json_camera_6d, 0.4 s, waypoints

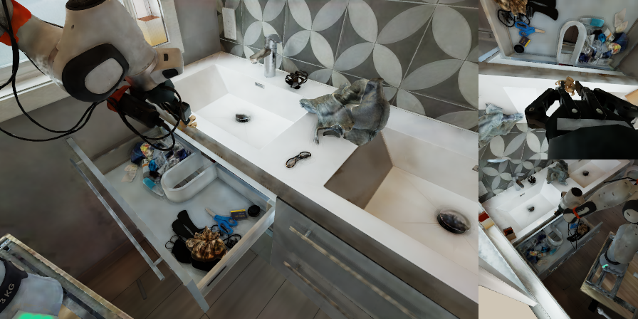R -166 -119 675, 23 40 88, -82 -41 40, 29. Camera 447, -5 -71 -70
{"arm": {"position": [-0.166, -0.119, 0.675], "rotation": [-0.527, 0.817, -0.235, -0.817, -0.411, 0.404], "gripper": 0.029}}

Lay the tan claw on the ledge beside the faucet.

{"arm": {"position": [-0.136, -0.183, 0.724], "rotation": [-0.291, 0.933, -0.211, -0.899, -0.192, 0.394], "gripper": 0.000}}
